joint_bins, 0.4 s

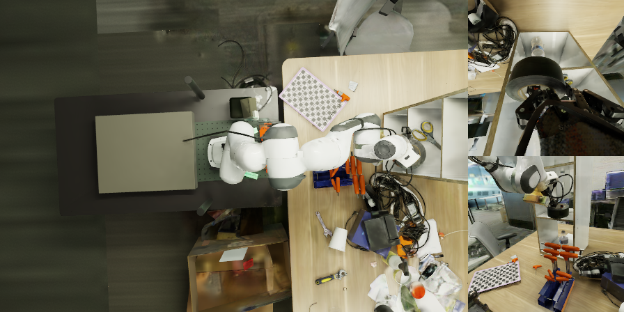R joints -14 15 18 -119 3 170 1, 726 37 385, 59 8 -80, 1 99 11, 31. Camera 44 -2 1996, -4 -1 -100, 100 -1 -4

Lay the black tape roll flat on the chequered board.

130 127 127 127 126 128 131 1
